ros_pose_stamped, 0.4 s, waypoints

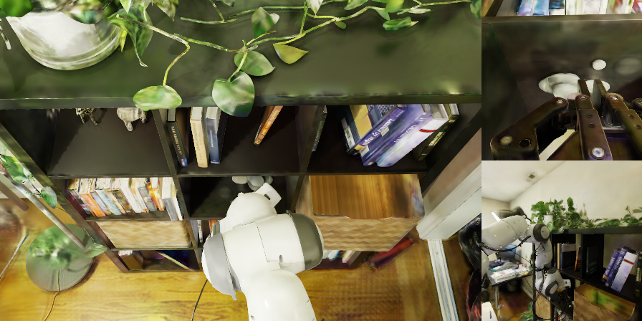R 624 53 112, 47 -4 -88, 8 100 -1, 11. Camera 76 118 1518, 45 -2 -89, -5 -100 0
pose: {position: {x: 0.6241, y: 0.0534, z: 0.1122}, orientation: {x: 0.038, y: 0.969, z: -0.013, w: 0.242}}
gripper: {position: 0.0115}

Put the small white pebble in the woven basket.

pose: {position: {x: 0.6760, y: 0.0843, z: 0.0484}, orientation: {x: 0.068, y: 0.964, z: -0.017, w: 0.256}}
gripper: {position: 0.0431}
